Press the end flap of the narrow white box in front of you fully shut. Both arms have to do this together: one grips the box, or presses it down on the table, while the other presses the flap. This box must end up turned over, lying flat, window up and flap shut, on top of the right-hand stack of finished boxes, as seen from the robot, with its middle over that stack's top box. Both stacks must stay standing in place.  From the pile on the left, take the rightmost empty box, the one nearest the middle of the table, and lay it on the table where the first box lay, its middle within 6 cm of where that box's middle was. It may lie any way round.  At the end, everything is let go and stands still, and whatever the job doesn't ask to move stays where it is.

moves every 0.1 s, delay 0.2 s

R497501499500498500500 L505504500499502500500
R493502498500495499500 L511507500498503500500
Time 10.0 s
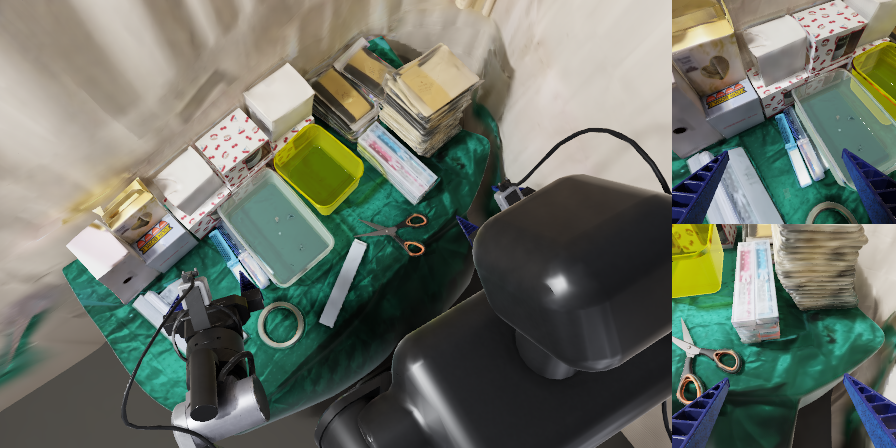C576 R573760328450560562577500563104e647693238 L442730283477560577596502527103e486701174

R485505496499490498486 L524516501495507500491
R479507494499486498486 L534522502492510500491
R473509492499481497477 L543528502490513500487
R469511490499477496484 L548530503490515500491
R466510491499476496476 L551532502489516500487
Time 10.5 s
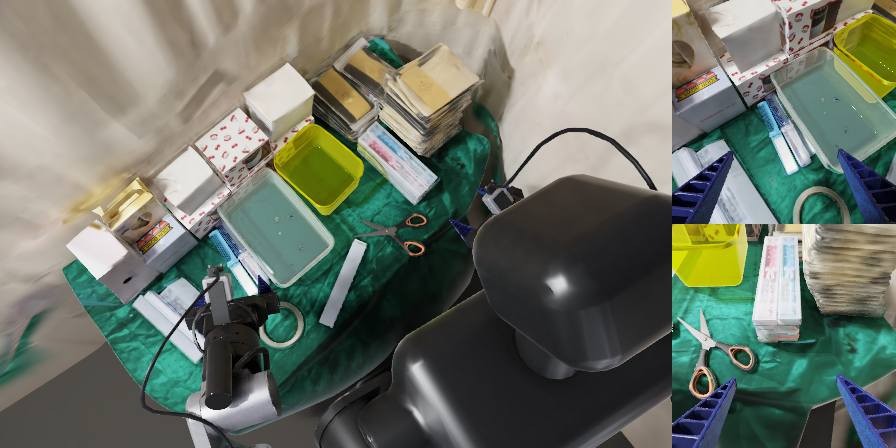C576 R565763325440563550563499578084e652696250 L454739283487568572599504514092e485702175

R466511491499476496483 L551532502489516500491
R466510492500476496476 L551532503489515500487
R467511492500476496484 L551532503489515500491
R468511492499477496476 L550532503490515499488
R468511492499477496483 L547533502490515499492
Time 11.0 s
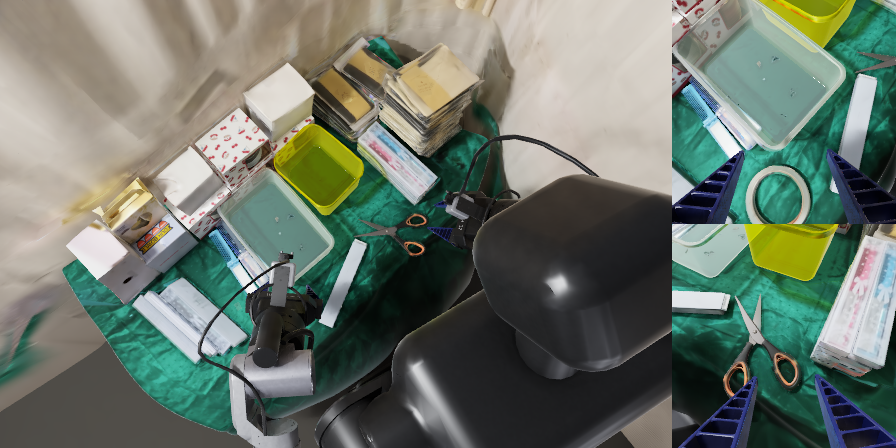C576 R547768320429568519524497597046e653702281 L480756284504582558599505486072e483706181

R468511492499476496476 L540534501491513500492
R469512493500476496484 L534534501492511500500
R473510495500480496484 L526531500493509500500
R476509495500484496492 L519528500494507500500
R484506497500489498491 L511520500496504500500
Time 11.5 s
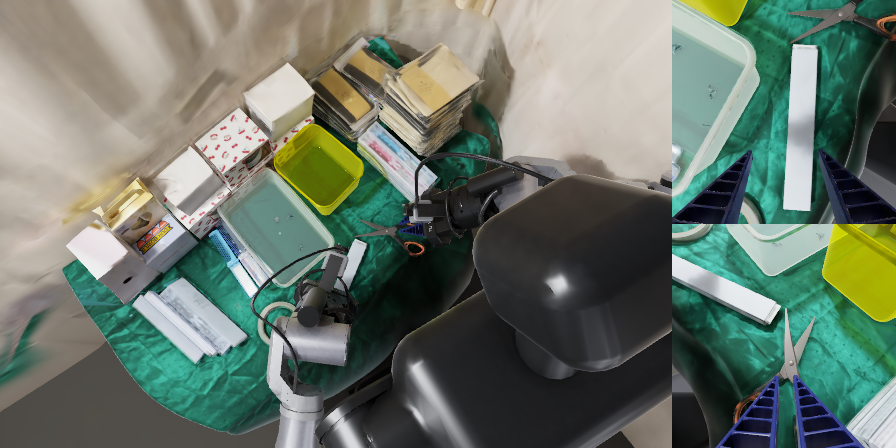C576 R530774315433573487479499598007e640704308 L500774285516590542593501463061e484713192

R491504499500493499500 L507513500498502500500
R497503500500497499500 L503506500
R498501499 L501502500
hold
hold
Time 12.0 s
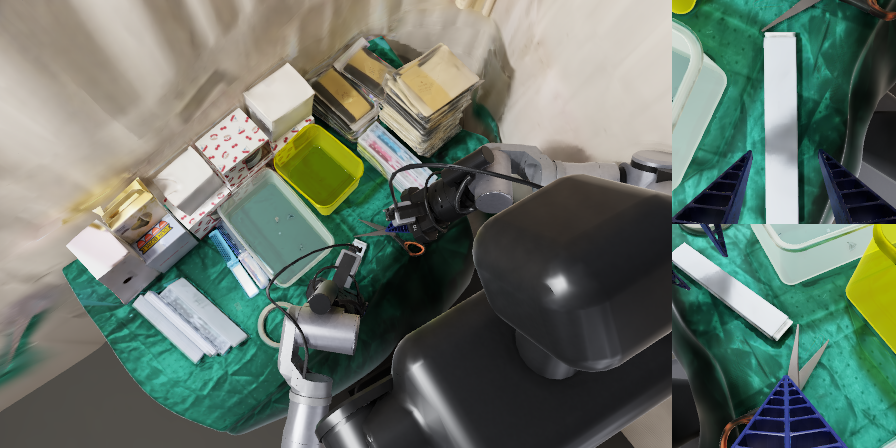C576 R526775315436574481471499596000e633705315 L502779284517591539592500460061e485715195

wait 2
L499501501
L499503502
L499503502
L500503502
L500504502500501500500
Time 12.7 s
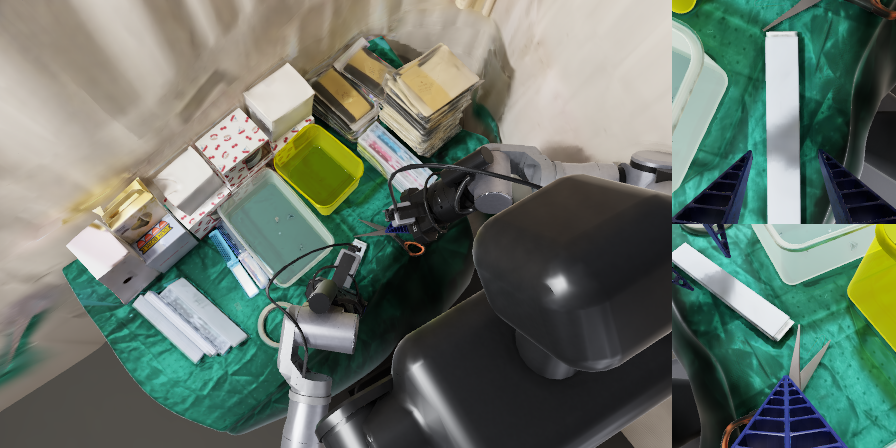C576 R526775314436574481471500596000e632705315 L502780285516591539592500460061e485715195

L500503501
L500504500
L500505500
L500505500
L500504500
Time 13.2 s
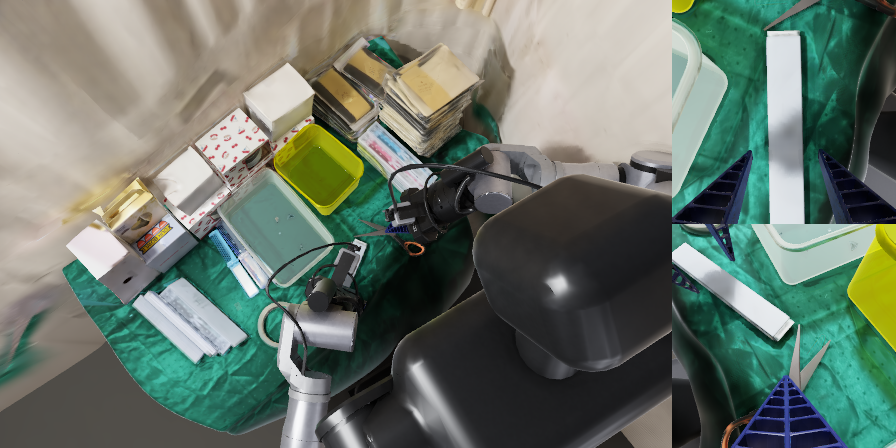C576 R526775314436574481471500596000e632705315 L502781286517591539591500460061e485715196

L500504500
L501505500
L501505499
L500505499
L500505499
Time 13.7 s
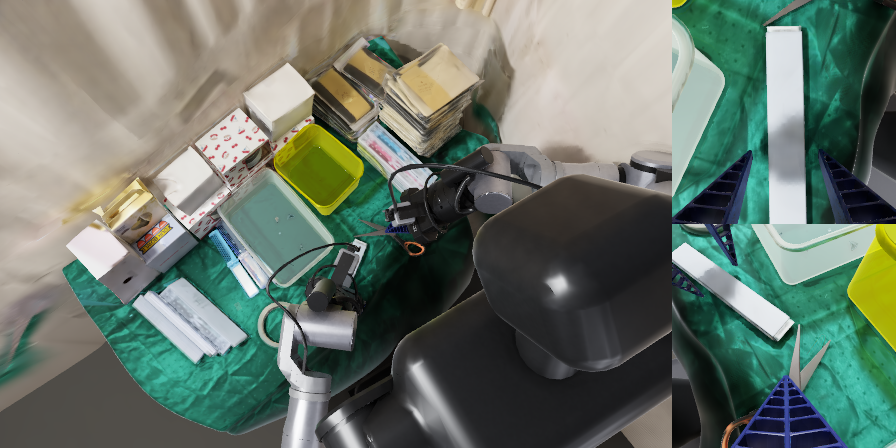C576 R526775314436574481471500596000e632705315 L502784286517591539591500459061e485716196

L501505499
L501505499
L500505499
L500505499
L501505499
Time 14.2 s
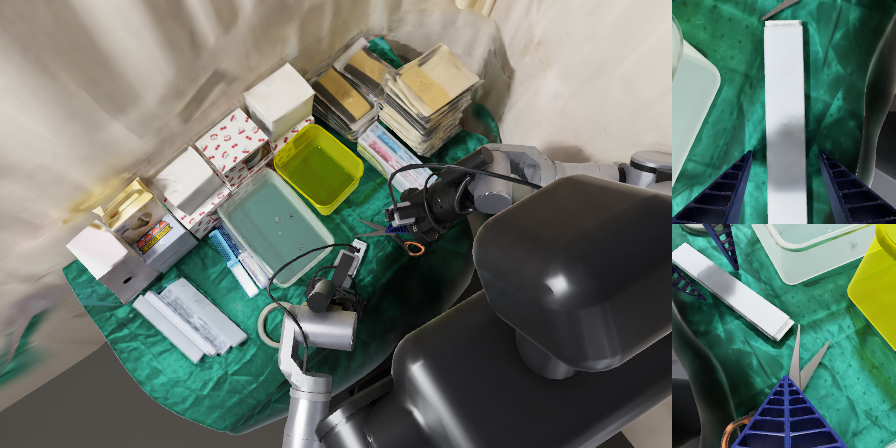C576 R526775314436574481471500596000e632705315 L501786286517591539591500459061e485716196

L500500500
L500500500500500500500
hold
hold
L500500499
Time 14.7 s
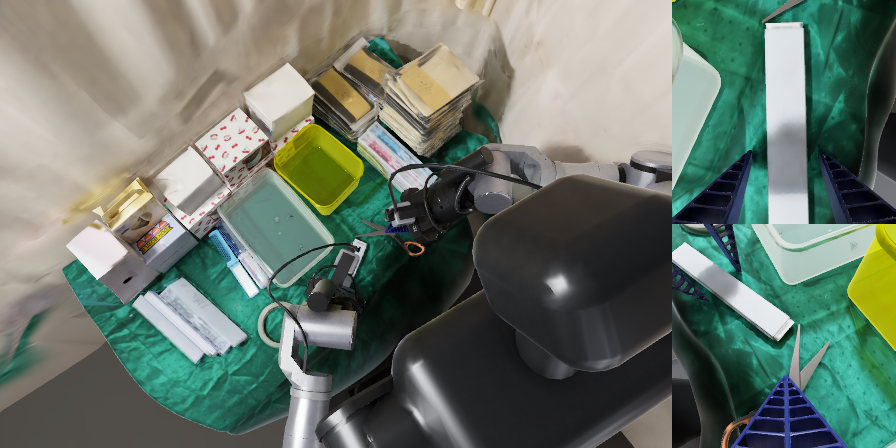C576 R526775314436574481471500596000e632705315 L502786287517590540591501459061e486716196

L500499499
L500498499500500500463
L500499500500500500463
L500499500500500500477
L500500500500500500492
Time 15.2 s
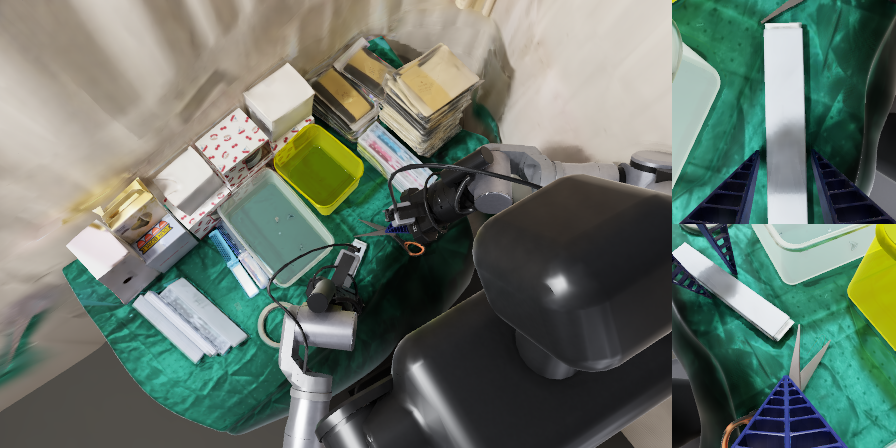C576 R526775314436574481471500596000e632705315 L502785286517590540591501459032e486716196

L500500500500500500493
L500499500500500500493
R499500499 L500496500
R498500498 L500493500
R495500496 L499487501500504500490
R493500494 L499484502500507500490
R492500493 L498484503501513500490
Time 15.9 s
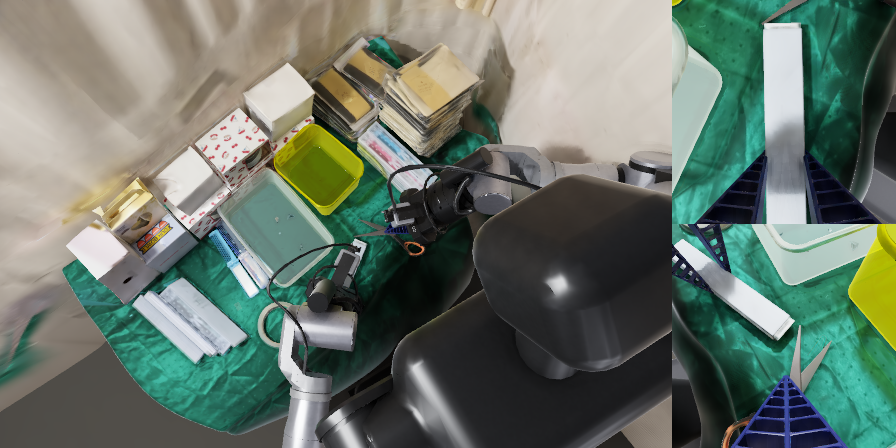C576 R525775314436574481471500596000e632706314 L502783286518591538590500457032e484715197

R492500492 L499486502501518500490
R494500494 L496490502501514501490
R496499496 L497494502500509501490
R498499499 L499498500500504500490
hold
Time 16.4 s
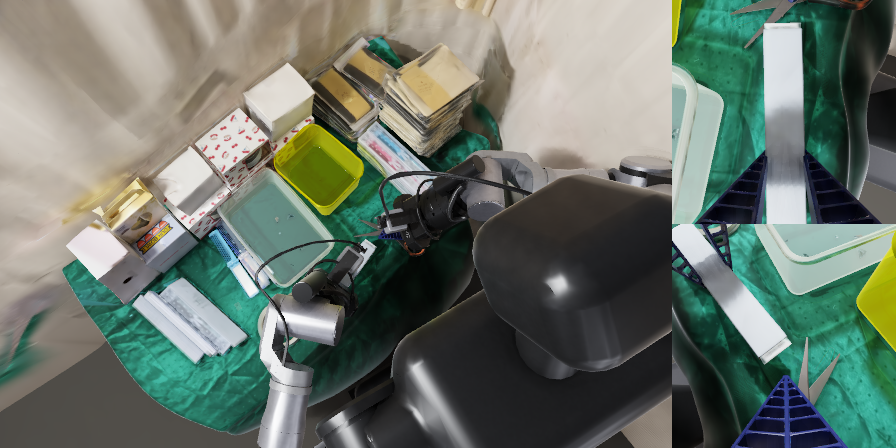C576 R522776311436574481471500596000e629707313 L501777287527590534578501437032e476713200

hold
hold
hold
R498499498
R497499496
R496498495
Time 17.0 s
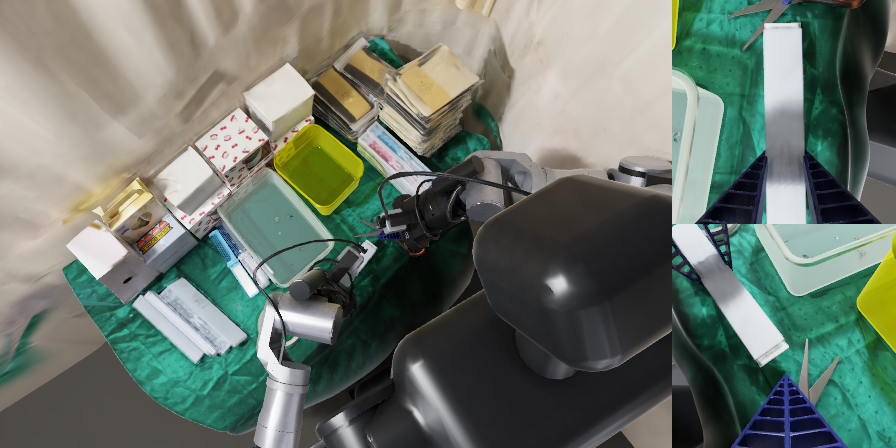C576 R522776311436574481471500596000e629708313 L501777287527590534578501437032e475712200

R497499497
R497499497
R497499497
R496498495
R497498497
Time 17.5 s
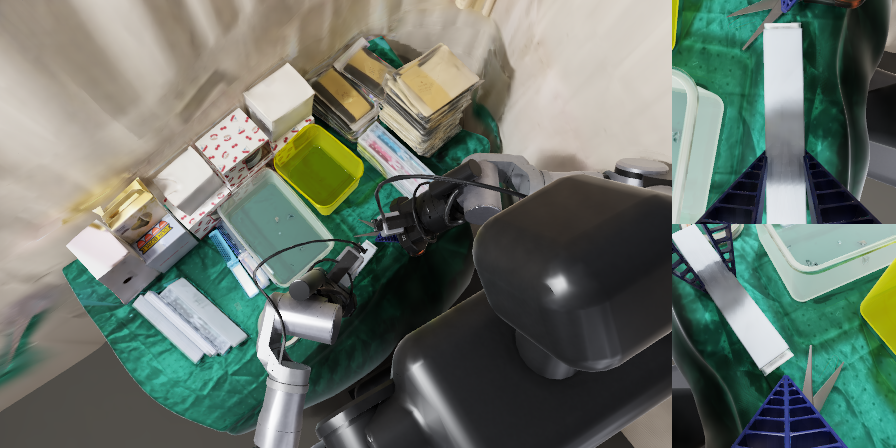C576 R520775309436574481471500596000e628709313 L501777287527590534578501437032e475712200

R497499497
R497500497
R497500495
R497500496
R497500495
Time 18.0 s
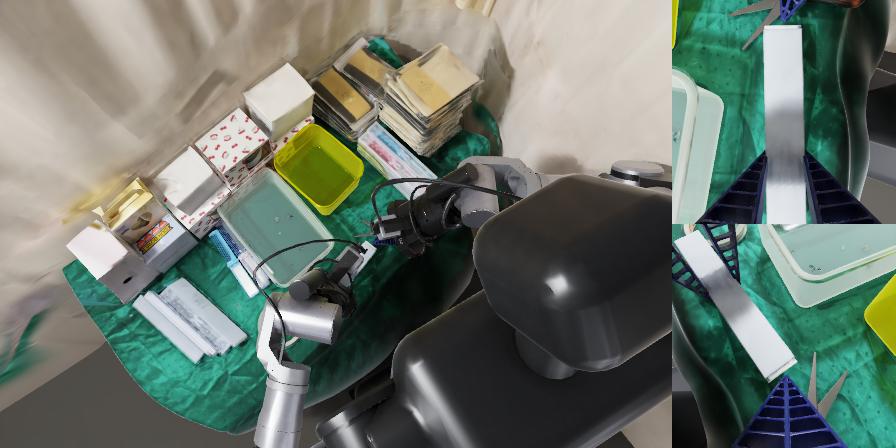C576 R519775307436574481471500596000e626710312 L501777287527590534578501437032e475712200

R497500495
R497500494
R496499493
R500500500500500500500 L501499501
R500500500 L501498502
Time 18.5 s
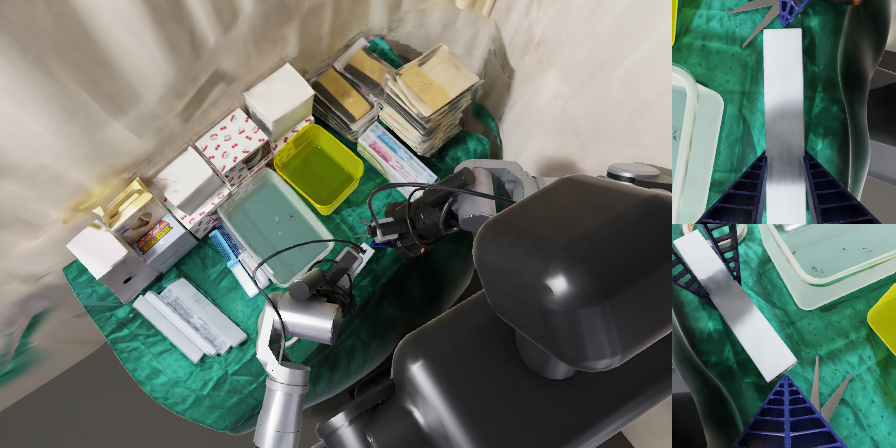C576 R518775307436575482471499596000e625710311 L501777286526590534578501437032e475712200

L501498502
L501499502
R504500505 L501499502
R508500510 L501499502
R507500509
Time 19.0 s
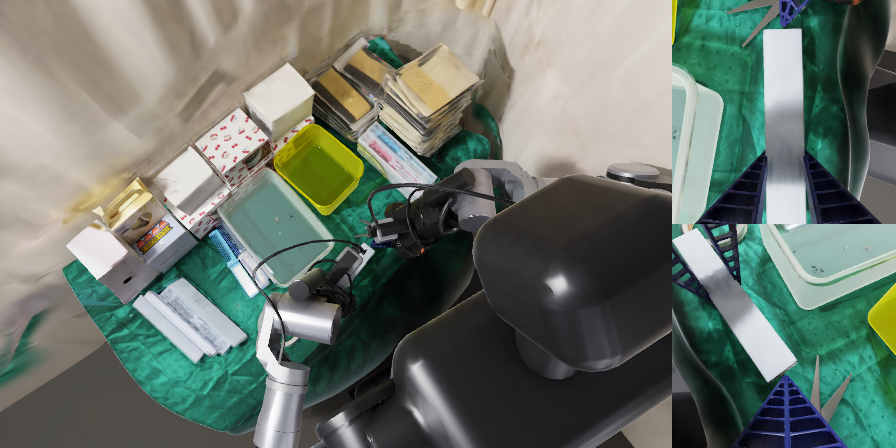C576 R518775307436575481471499596000e626710312 L501777286527590534578501437032e475712200

R503501505 L499501498
L499501498
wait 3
R502497504499502501514 L500497501500499498490
R504494506498504501507 L500494502500498496490
R507487510496509504510 L499488506501494492490
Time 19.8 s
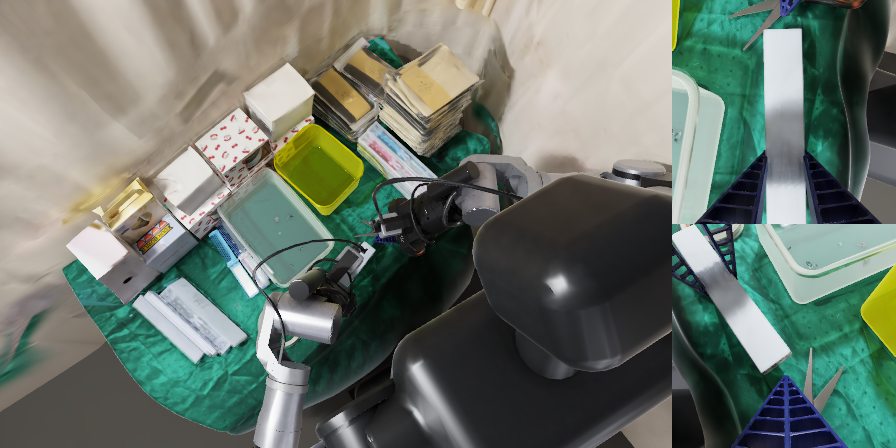C576 R520775310436574482472500596003e629709312 L502776287528590534578500437032e474712200

R509481512494513506506 L499483509502492488490
R511478515492517508518 L498478511504489483490
R509473515491520509514 L497474512504487481490
R509473514490521509520 L495473513503486480490
R507472513490520510513 L496473514504487480490
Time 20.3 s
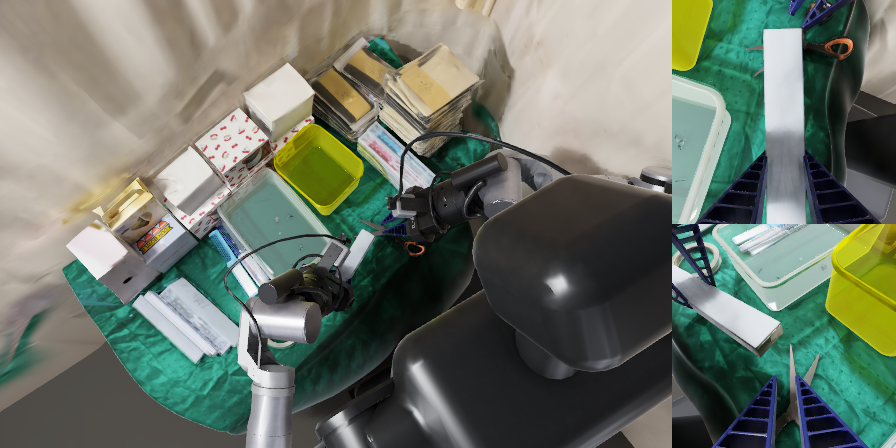C576 R525765317424565492497510599025e638707305 L503766291544579543584481449032e475711198

R508473514490521510519 L496473514504487480490
R508473514490521510513 L497473513504486480490
R505473511489520509517 L497473514503486480490
R504474510488518509511 L498474514503487479490
R500475507485515510509 L498476516502487479490
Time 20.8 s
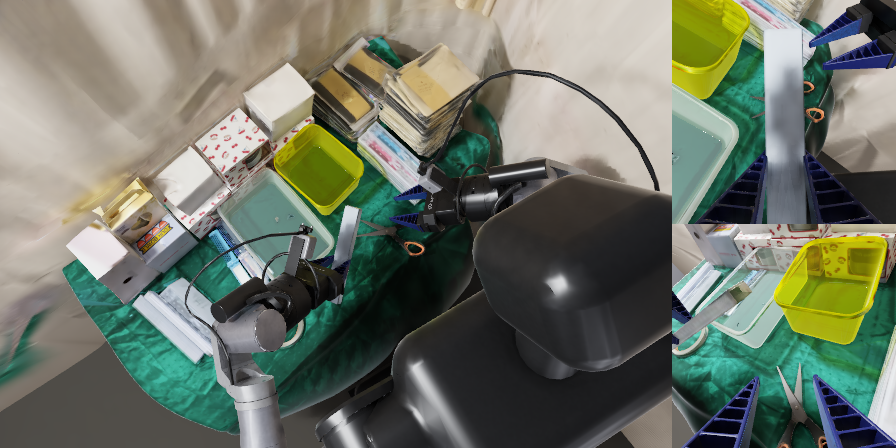C576 R528752324415551512531531590055e647707291 L503751298558556560581452467032e478712196

R497477505483513510500 L498479517500487479490
R493478503481511509500 L498481520498488479490
R492479501479509510500 L498483522496489479490
R491480501480508510500 L499484524495490479490
R491481502480508509500 L500485525495490478490
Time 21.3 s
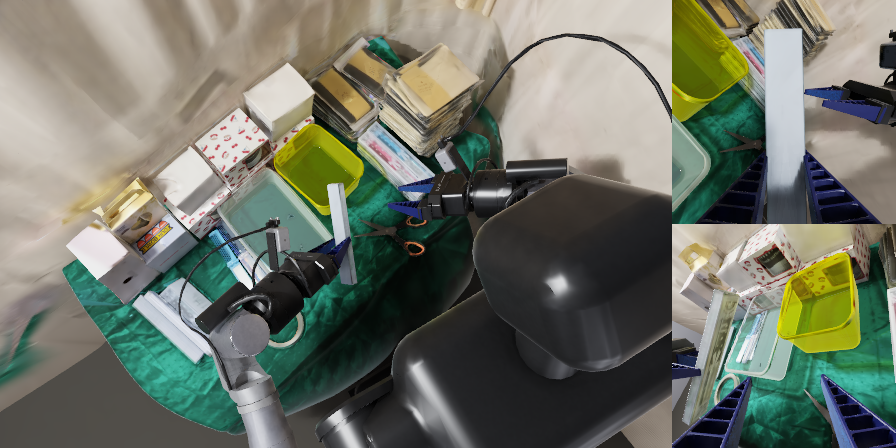C576 R526740325410540516540564565063e646709283 L503739307561534572562423484032e483716198

R491481501479508510500 L500485525495490478490
R491480502479508510500 L500485524495490478490
R491482502479508509500 L500485524495490479490
R491481501479508509500 L501486524495490479490
R491480501479508510500 L501485524495490479490
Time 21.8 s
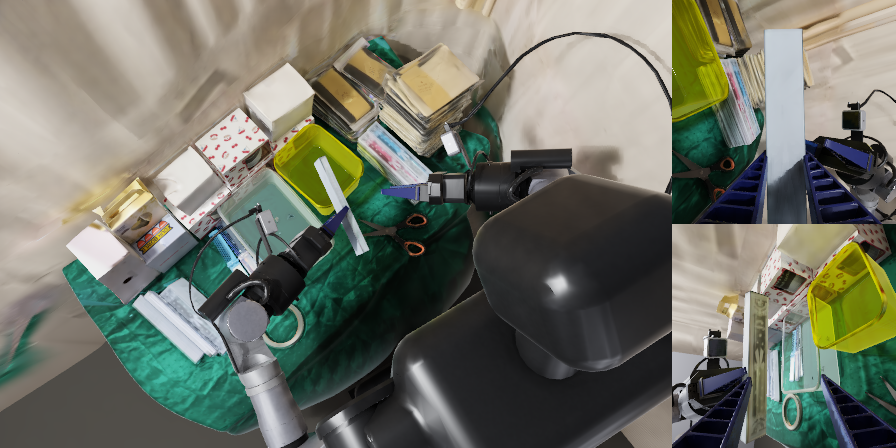C576 R522730326406530517534590529063e642713279 L503731320557518580527404502032e488720205

R491480500480508510500 L501485523495490478490
R492483500482507509500 L501487520496491481490
R493484500484506508500 L501489518496493484490e499500502
R496489500489505505500 L500492513498495490490e492498499
R497493500494503503500 L501495507499497494490
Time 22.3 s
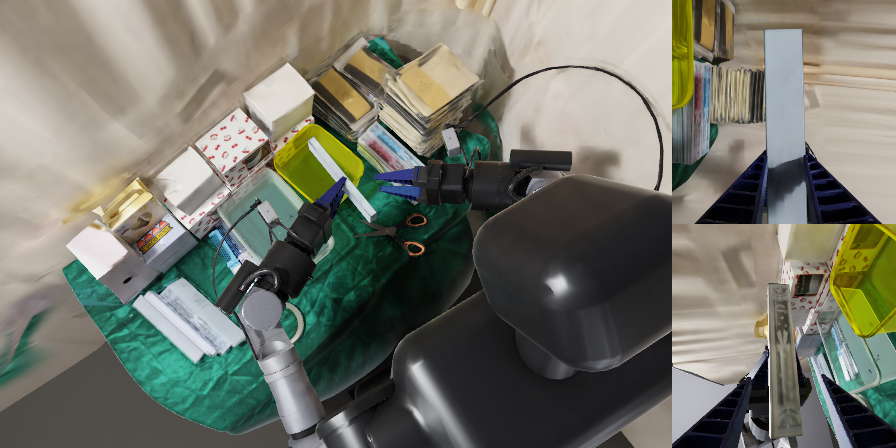C576 R517721327404520521519598491063e636716274 L503724331547507588489401513032e493722209

R499496499 L502498503499499497490
L501499501
hold
hold
hold
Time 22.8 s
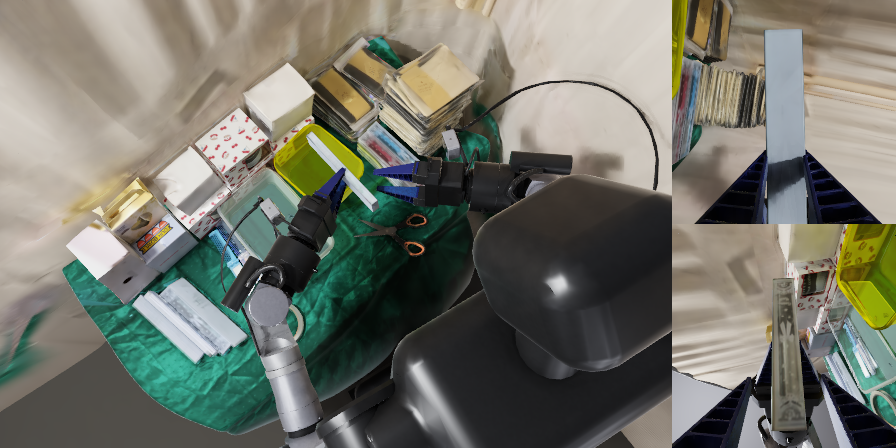C576 R517719326404519522516598486063e633717271 L503723332545506589484402514032e491722209

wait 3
R496501499
R492501497
R485502493500500500490
R481503491500500500490
R484502492500500500491e494503504 Le492497497
R488502495e500501508 Le490496496
R494501497501500500471
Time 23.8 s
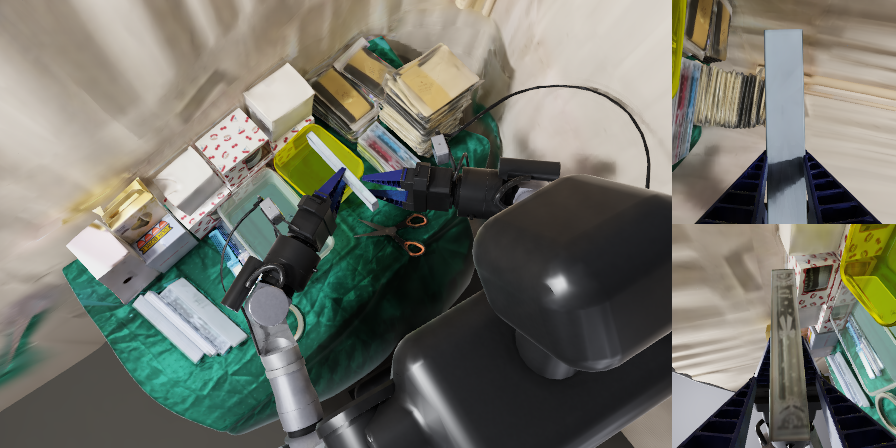C576 R510720324405519523515598485053e629719270 L503723333545506589484402514032e491721209

R498501498500500500473
R500501500500500500485
R499500500500500500492
R499500500500500500492
R499500500500500500492
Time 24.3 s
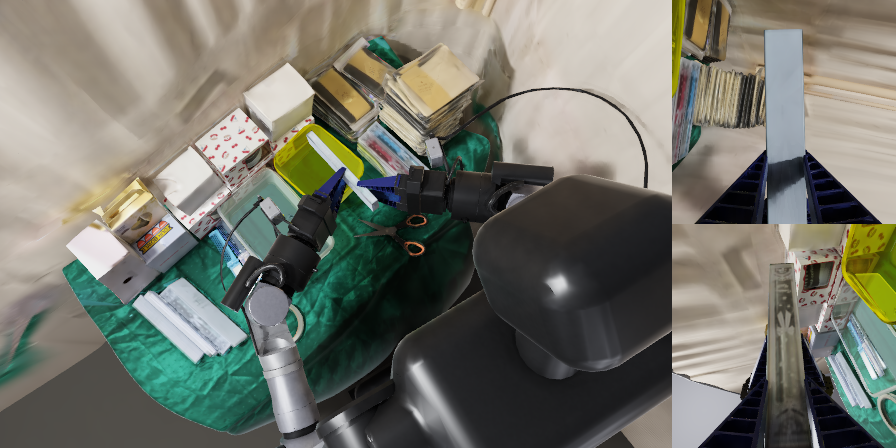C576 R509720323405519523516598486033e629719271 L503722332545506589484402514032e489721208

L500501500500500500521
L500501500500500500521
L500500500500500499514
hold
hold
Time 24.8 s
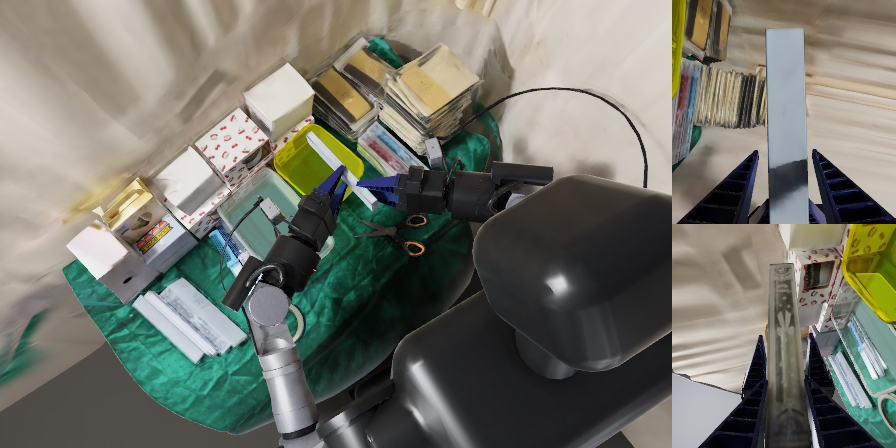C576 R509720323405519523516598486033e629719272 L504723332545505589484402514051e488720208

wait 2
R503502501502499498490 L495501497499500502500
R505504503504499497490 L490501493498500503500
R510507507510498492490 L479504483494500508500
R514510509513497489490 L471508476490500512500
R519512512516497486490e516493519 L463514470488500517494
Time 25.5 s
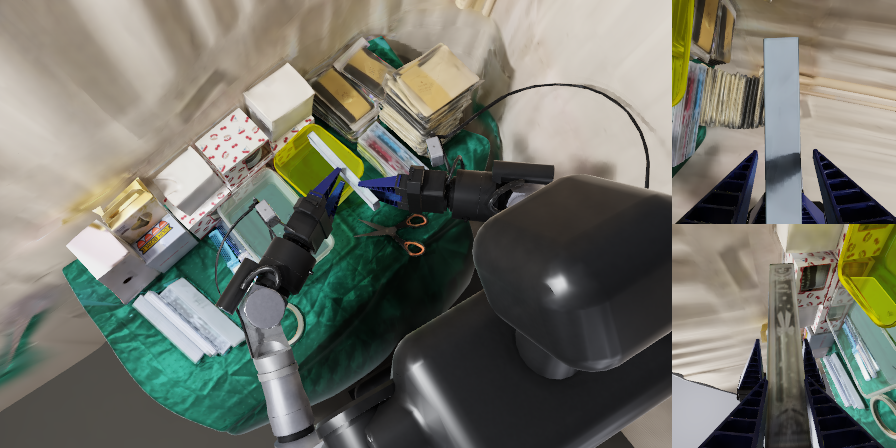C576 R511723324406523523522597493033e631718274 L499724329545512589489402519051e484717205

R522515513519496484490 L460518467486501520494
R521514513520495484490 L457521466484501521490
R521515514520496484490 L457521467484501521493
R522515513519496483490 L458522466484500521490
R522515513519495483490 L458522466484500522493
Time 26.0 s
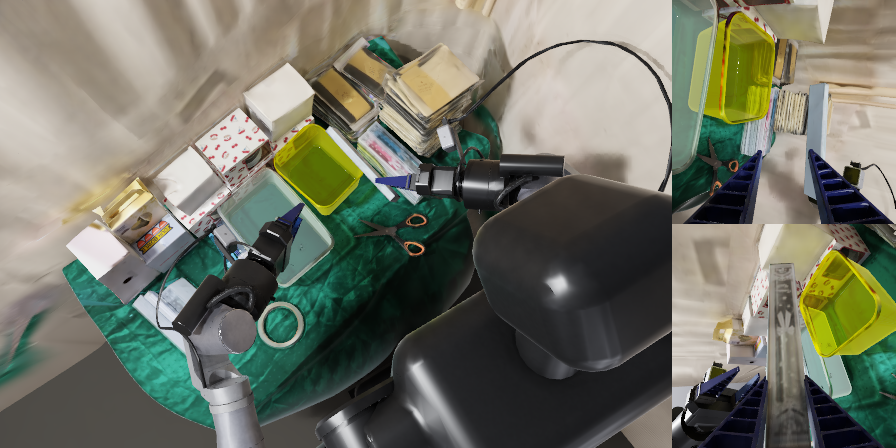C576 R521731331413541528548584525033e638715282 L478734313535549580522413544040e468705195

R521514513519495484490 L459522466483501521490
R521516512519496483490 L458522466483501521493
R521516511519496483490 L457522466484501521491
R520515511519495483490 L458523465484501521494
R521516511518495483490 L460523466483501520491
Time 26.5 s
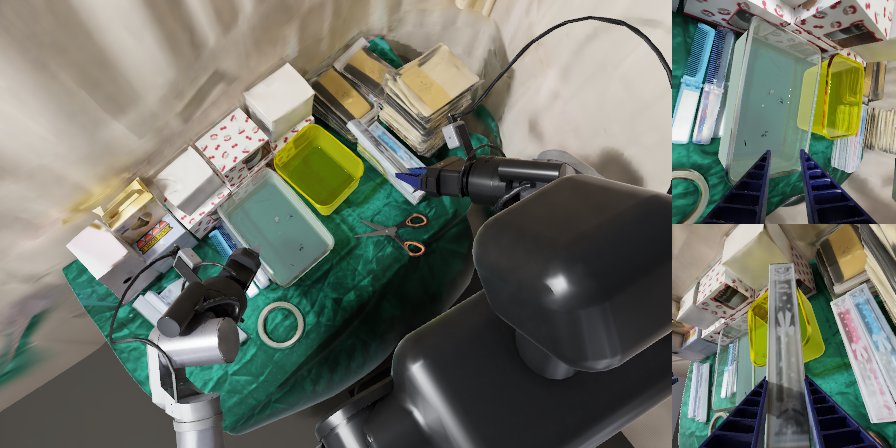C576 R533740339427556539567551554033e642712286 L454747295509579560552444565026e459692190

R521516511518495484490 L461523466483501520493
R518519511516496486490 L464526471486501518493e498500503
R515524510513497487490e500502490 L469530474487501515500e502508504
R510528510509498490490 L477536481490500511500
R506530510506498494490 L483540487493500508500
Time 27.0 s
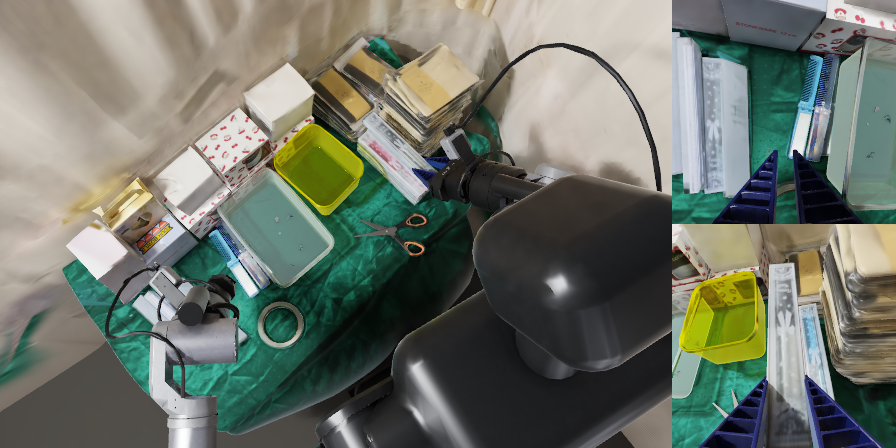C576 R543750346441560554572509569033e643711285 L432762278477591535565488575014e456689191

R504530510504499496490 L489540490495500505500
R503528509503500496490 L490536492496500504500
R501519505502500497490 L493525495498500503500
R501512503 L496516497498500502500
R500505502 L498507499
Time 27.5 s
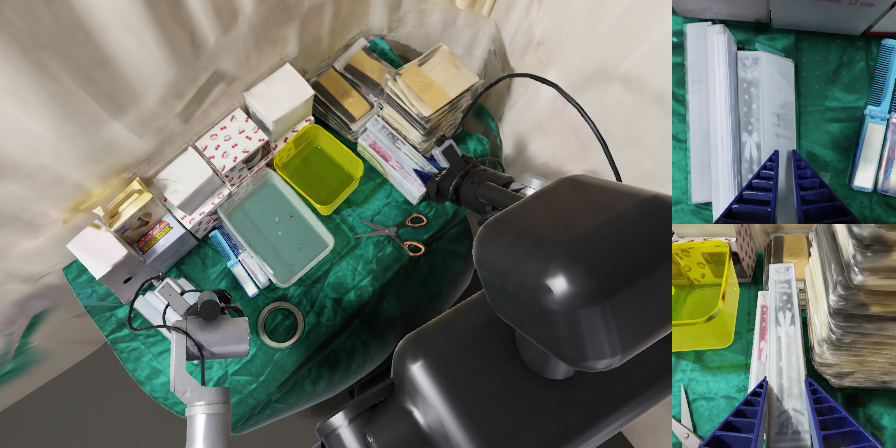C576 R544762350444560557571500570033e642713283 L427778274469591528566499575014e459695194

R501502501
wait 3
L500501500
L500503499
L500504499
L500505499
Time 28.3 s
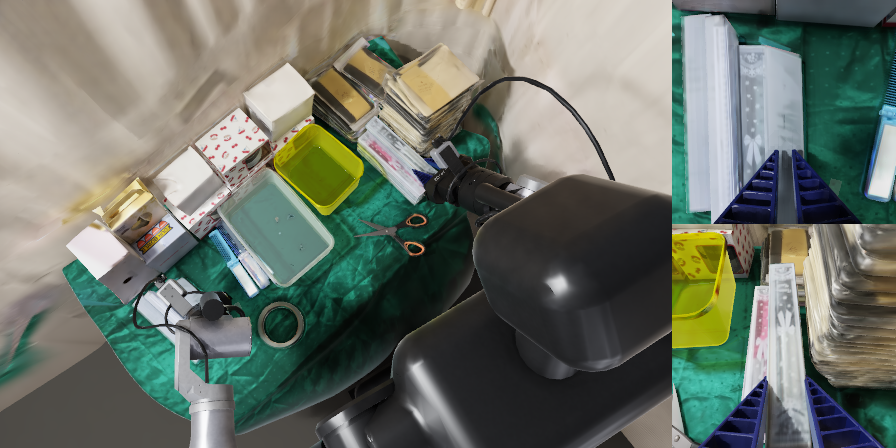C576 R544763350444560557571500570033e641713283 L426780274468591528566500575014e460697195

L500505499
L500504500
L500504501
L500505501
L500504500
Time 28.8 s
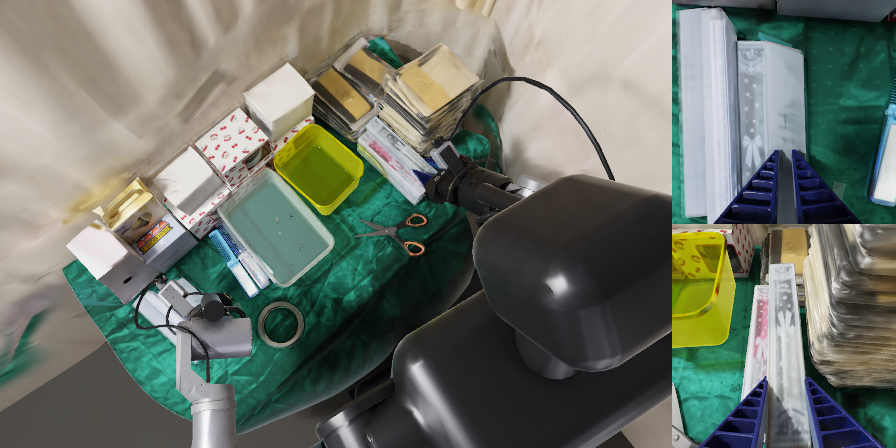C576 R544763350444560557571500570033e641713283 L426782273468591528566500575014e460697195

L500504500
L500505500
L500505499
L500500500
L500500500500500500500
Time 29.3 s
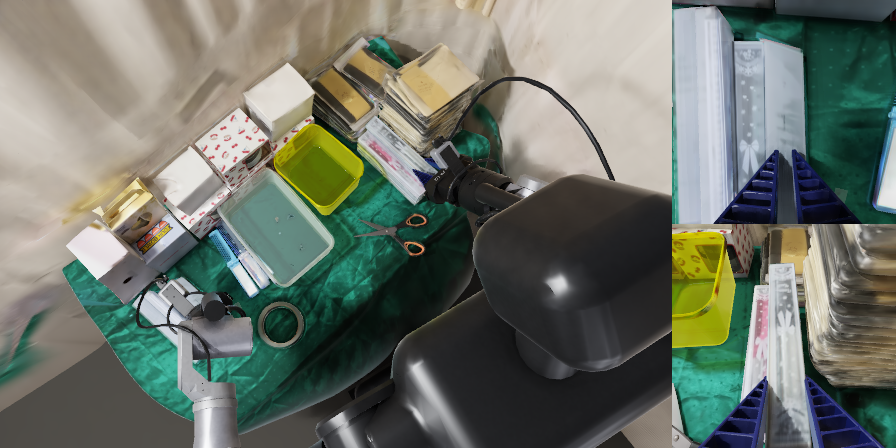C576 R544763350444560557571500570033e641713283 L426783274468590528566500575014e461698195

L500500499
hold
R502504502 L503500503
R504509504 L504501507
R505511503 L507501512
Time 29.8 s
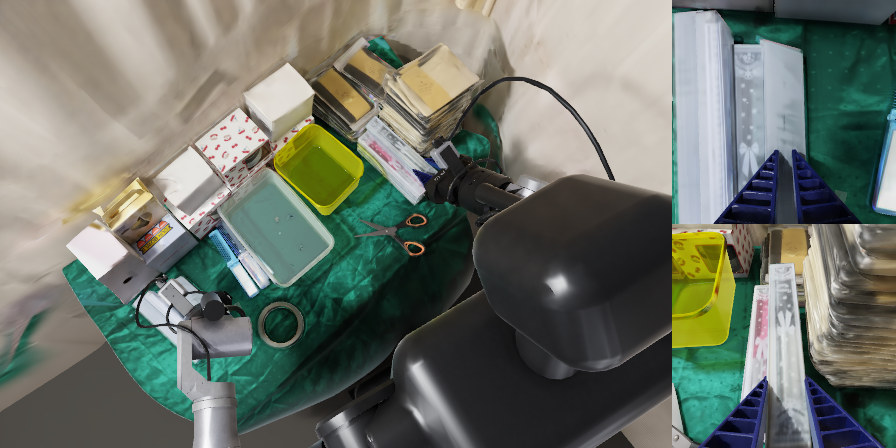C576 R544763351444560557571500570033e641713283 L425783275468590528566500575014e461699196

R503509501 L507501512
R501506500 L507501511
R500506499 L505501508
R500504499500500500514 L502498504
R500502499500500500514 L501496500
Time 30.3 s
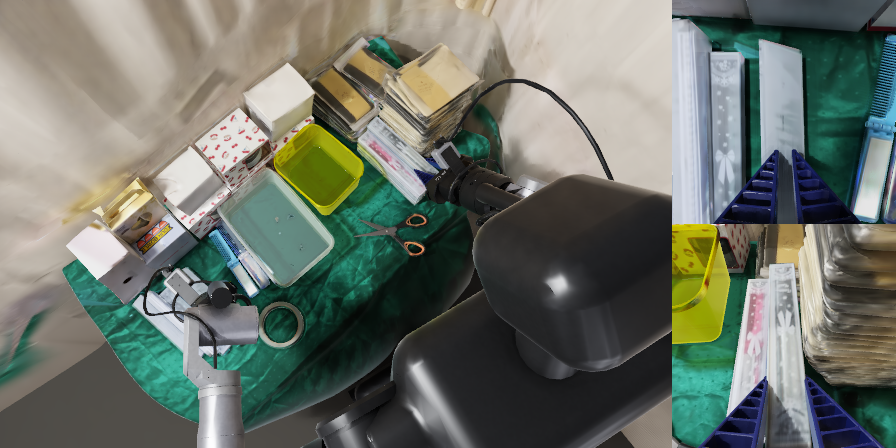C576 R546767352444560557571500570034e642713283 L428783280468590529566500575014e461701200

R500501499499500500510 L500495499500500500520
L500495500500500500520
R501495499 L500497500500500500534
R502489497 L500498500500500500524
R509479491 L500499500500500500513
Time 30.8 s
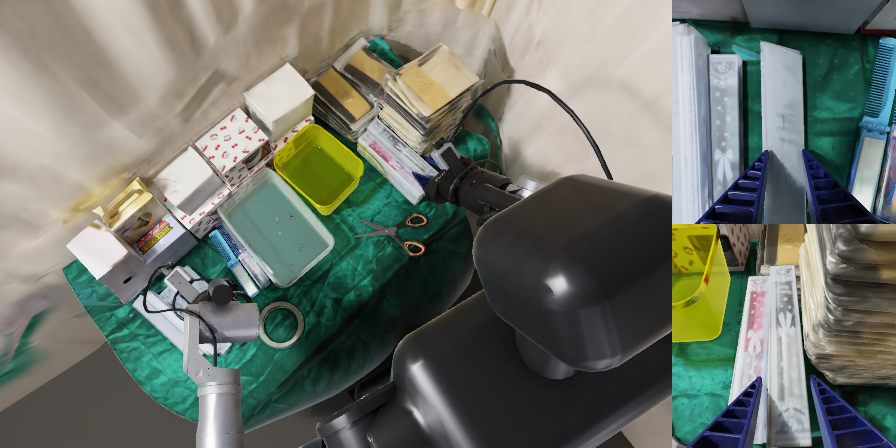C576 R546767351444561557571500570045e643712282 L428782280468590528566500575043e460700200

R516474485
R510483489
R503494496
hold
hold
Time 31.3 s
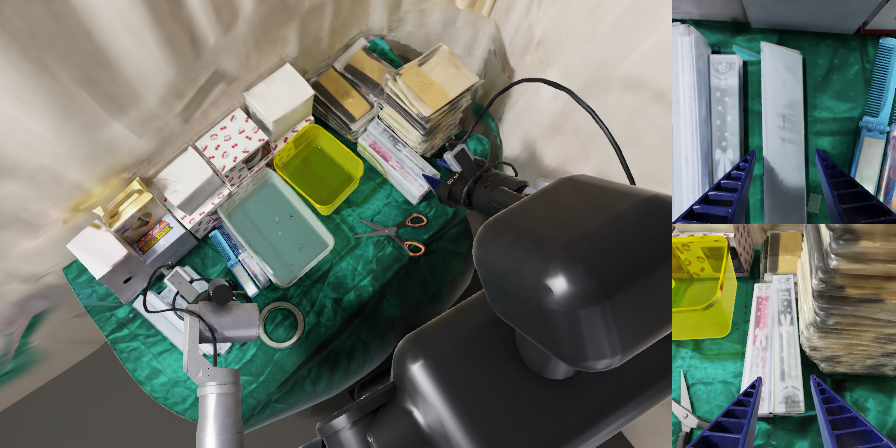C576 R550759347444560557571500571045e648709280 L428782280468590528567500575055e460700200

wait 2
R503498496 L500502500
R506497493 L500504500500499499500
R512494487 L499508499
R517491483 L500512500
R514492485 L500511499
R509494490 L500508500
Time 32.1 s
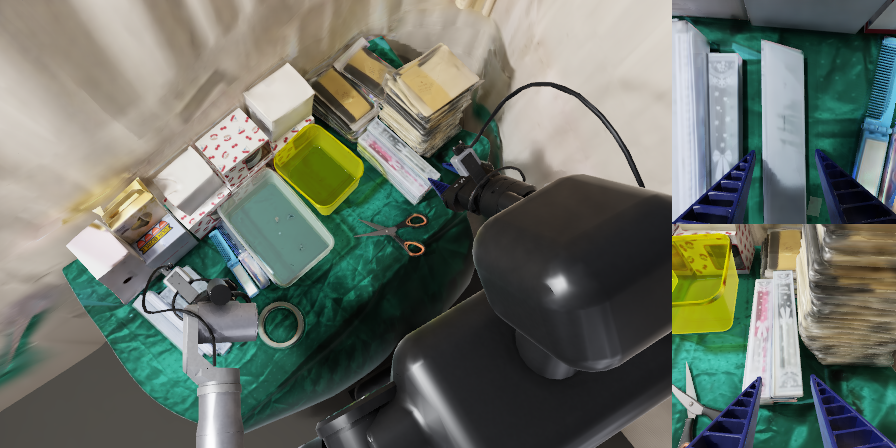C576 R555757342444561556571500570045e651706277 L428784280468591528566500575055e461701201

R504496496 L500504500500500500472
R501498499 L501502500500500500472
L500501500500500500483
L500501500500500500491
L501501500500500500491
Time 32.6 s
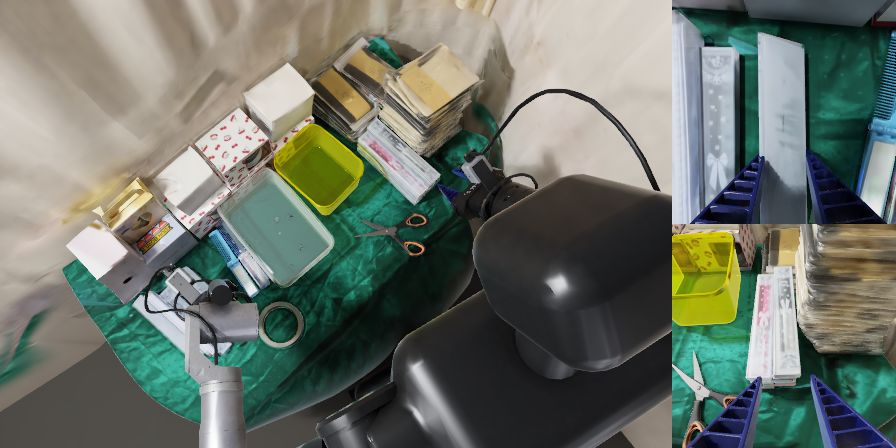C576 R557755340444561556571500570045e654703273 L428786280468591528566500575037e461701201

L501501500500500500491
L500493500
L500486499
L499481500
L500481500
L500488501
L499496501
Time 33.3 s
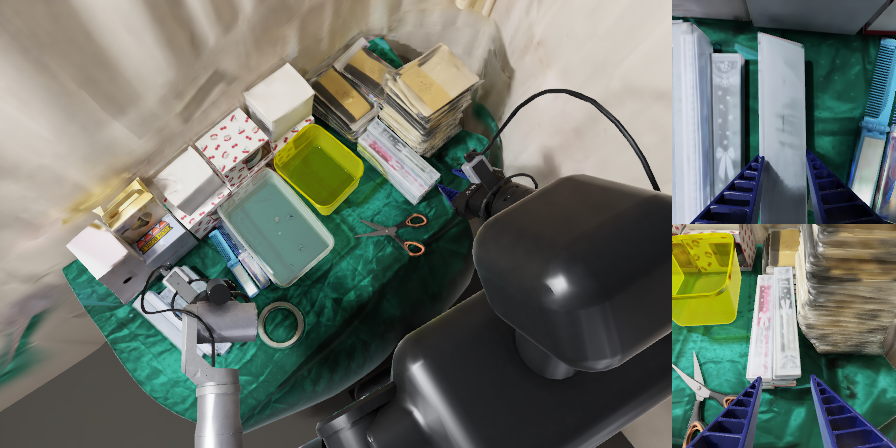C576 R557755340444561556571500570045e654703273 L428779280469591528566500575037e460700200

L500499500
hold
L504494500500503500490
L508489500500507500490
L516478499500514500490
L523468499500519500490
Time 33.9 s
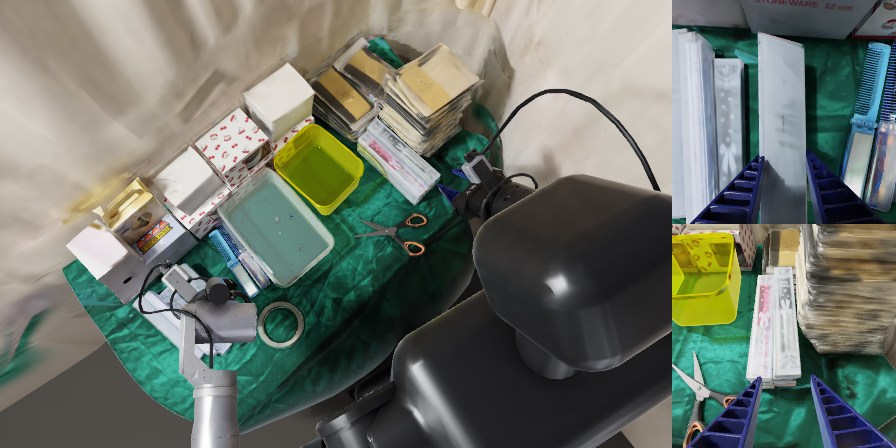C576 R557755340444561556571500570045e654703273 L430776280470591529569500572037e458696198

L531466500501523501490
L536470501501525501490
L543482501500526500490
L546490503500527500490
L551497502500527499490
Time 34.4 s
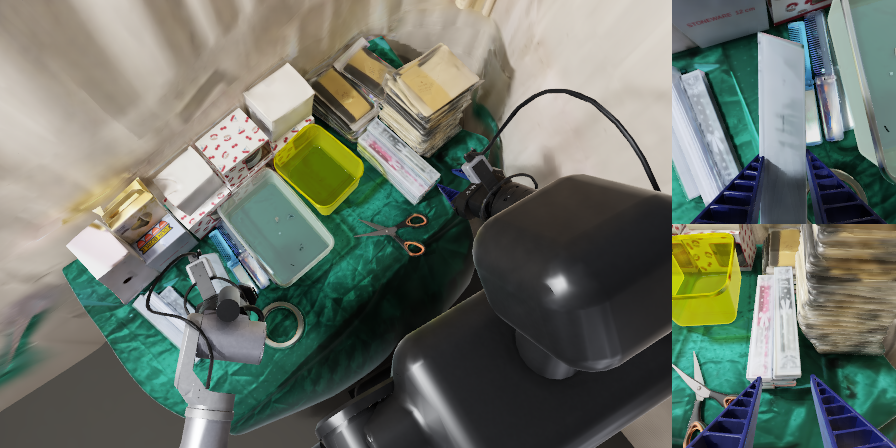C576 R557755340444561556571500570045e654703273 L446762280484591539592500538037e454686191

L550499502500526500490e501501499
L551500502500526500490e501505502
L551499503501526499490
L551499503500526499490
L550500503500526500490
